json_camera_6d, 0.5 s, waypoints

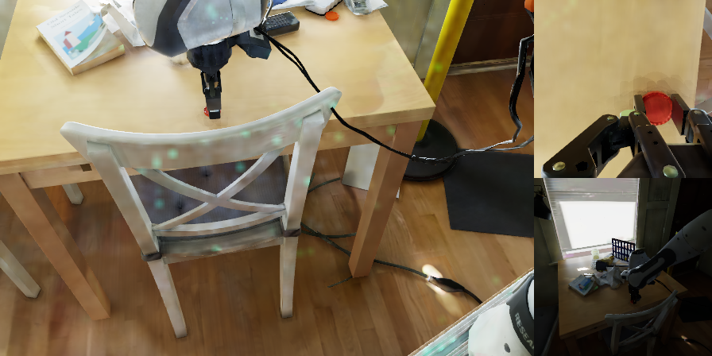R -103 -137 914, -1 63 77, 14 77 -63, 30. Camera 651, 0 -63 -77
{"arm": {"position": [-0.103, -0.137, 0.914], "rotation": [0.990, -0.101, 0.098, 0.140, 0.767, -0.626], "gripper": 0.030}}

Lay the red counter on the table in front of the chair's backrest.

{"arm": {"position": [-0.106, -0.132, 0.927], "rotation": [0.993, -0.087, 0.074, 0.114, 0.767, -0.631], "gripper": 0.000}}
